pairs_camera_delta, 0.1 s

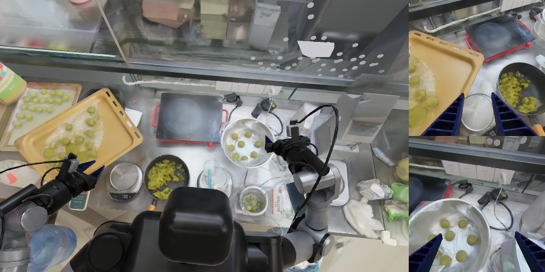R 305 -5 953, -16 -53 83, 98 -17 8, 103. L -398 107 870, 38 -46 80, 88 44 -17, 40. Camera 1195, 2 -35 -94

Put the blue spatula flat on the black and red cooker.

L: position x=-1 y=+0 z=+2 rotation rx=-0.1 ry=+1.0 rz=-1.5 grip=+1
